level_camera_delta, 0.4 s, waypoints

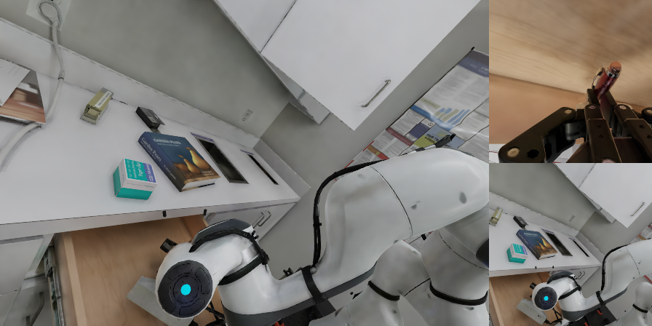R 132 467 438, 13 65 75, -99 1 16, 11. Camera 356, 22 29 93, 80 -60 0

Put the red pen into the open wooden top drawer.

R502522498502502501490
